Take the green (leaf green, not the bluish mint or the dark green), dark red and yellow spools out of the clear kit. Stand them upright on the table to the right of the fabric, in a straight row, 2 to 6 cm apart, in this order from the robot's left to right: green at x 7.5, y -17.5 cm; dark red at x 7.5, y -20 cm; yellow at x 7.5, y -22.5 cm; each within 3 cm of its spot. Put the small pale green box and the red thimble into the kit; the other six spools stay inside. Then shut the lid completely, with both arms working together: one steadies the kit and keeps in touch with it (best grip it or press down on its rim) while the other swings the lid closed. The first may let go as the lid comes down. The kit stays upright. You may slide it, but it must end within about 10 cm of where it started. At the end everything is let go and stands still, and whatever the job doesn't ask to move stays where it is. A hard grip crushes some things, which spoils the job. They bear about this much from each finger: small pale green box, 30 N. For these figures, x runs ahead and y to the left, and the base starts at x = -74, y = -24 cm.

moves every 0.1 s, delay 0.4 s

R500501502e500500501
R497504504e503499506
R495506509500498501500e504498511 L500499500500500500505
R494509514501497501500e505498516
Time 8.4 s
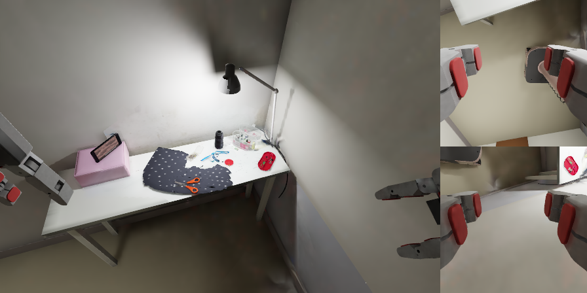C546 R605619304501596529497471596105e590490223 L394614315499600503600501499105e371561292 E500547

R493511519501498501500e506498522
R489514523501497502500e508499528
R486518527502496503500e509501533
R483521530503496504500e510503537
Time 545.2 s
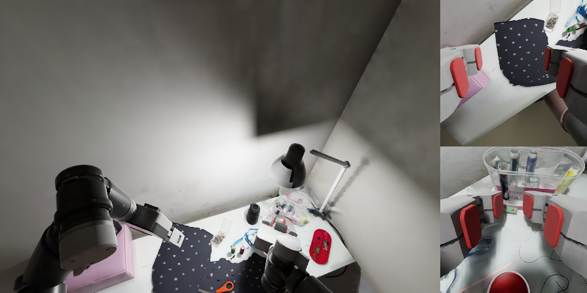C546 R566719350531566568590502457036e569618243 L456668315507598521593501463105e421613269 E500547

hold
hold
hold
hold
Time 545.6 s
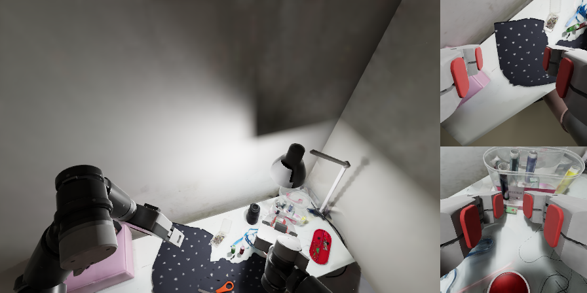C546 R566719350531566568590502457036e569618243 L456668315507598521593501463105e421613269 E500547

hold
hold
hold
hold
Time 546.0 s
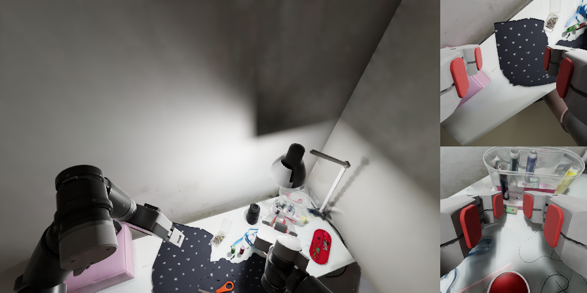C546 R566719350531566568590502457036e569618243 L456668315507598521593501463106e421613269 E500547

hold
hold
hold
hold
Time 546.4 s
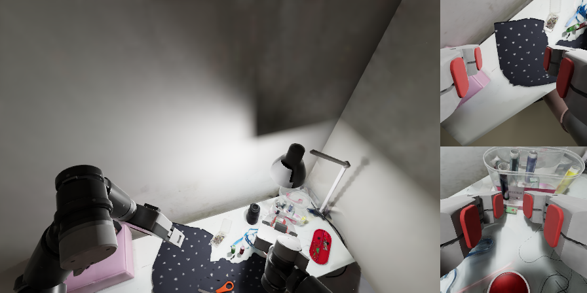C546 R566719350531566568590502457036e569618243 L456668315507598521593501463105e421613269 E500547

hold
hold
hold
hold
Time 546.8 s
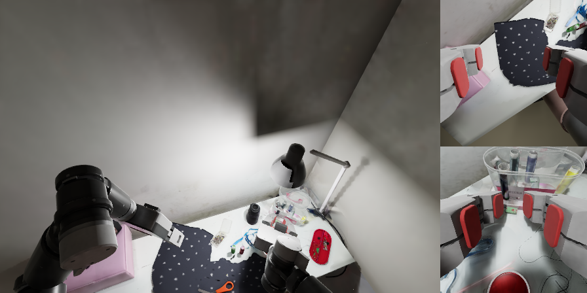C546 R566719350531566568590502457036e569618243 L456668315507598521593501463105e421613269 E500547

hold
hold
hold
hold
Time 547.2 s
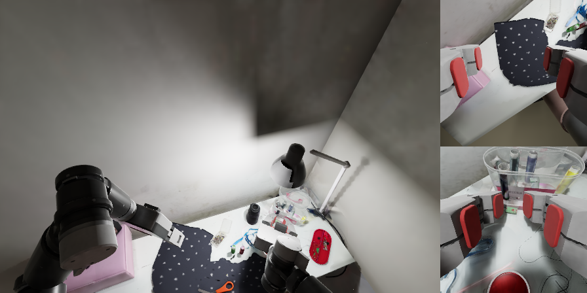C546 R566719350531566568590502457036e569618243 L456668315507598521593501463106e421613269 E500547

hold
hold
hold
hold
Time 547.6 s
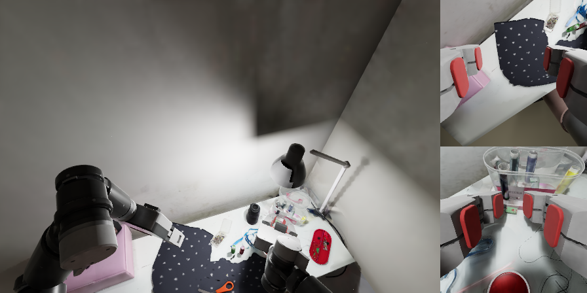C546 R566719350531566568590502457036e569618243 L456668315507598521593501463105e421613269 E500547

hold
hold
hold
hold
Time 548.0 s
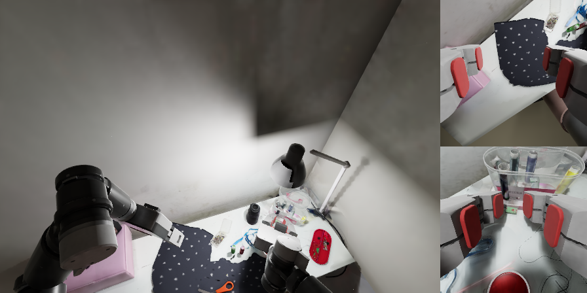C546 R566719350531566568590502457036e569618243 L456668315507598521593501463105e421613269 E500547

hold
hold
hold
hold
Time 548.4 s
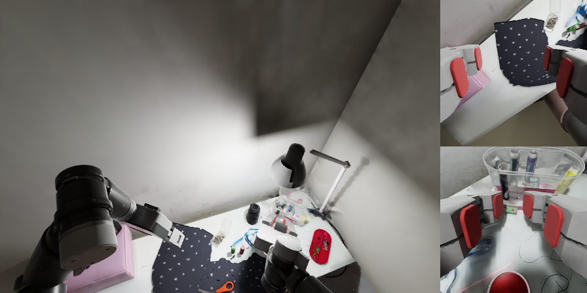C546 R566719350531566568590502457036e569618243 L456668315507598521593501463106e421613269 E500547

hold
hold
hold
hold
